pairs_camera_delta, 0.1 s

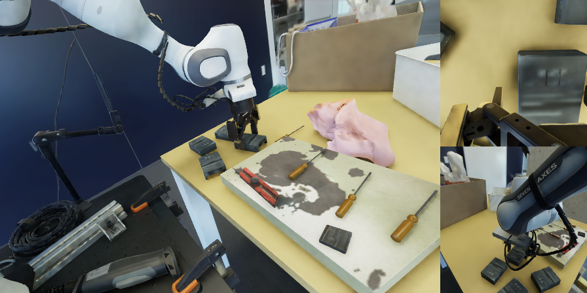R 94 -17 709, 23 84 49, 59 -52 62, 87. Camera 377, -22 -84 -49

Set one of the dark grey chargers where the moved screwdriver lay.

position x=+5 y=+0 z=+3 rotation rx=+0.2 ry=-0.4 rz=-0.1 grip=+1
